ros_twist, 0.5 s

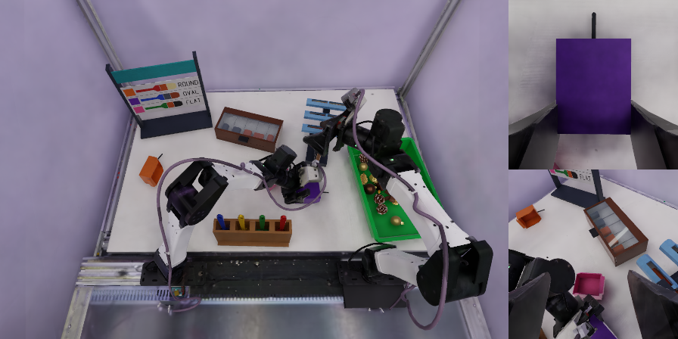R 336 -128 302, 62 77 -16, 74 -64 -22, 83. L 270 -112 36, 1 -76 -65, -100 -2 0, 66. Camera -157 29 973, 48 2 -88, 0 -100 -3

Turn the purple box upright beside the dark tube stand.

right_twist: {linear: {x: -0.122, y: 0.007, z: 0.005}, angular: {x: 0.43, y: 0.05, z: 0.20}}
right_gripper: {position: 0.084}
left_twist: {linear: {x: -0.002, y: 0.002, z: 0.006}, angular: {x: 0.00, y: 0.00, z: 0.00}}
left_gripper: {position: 0.025}
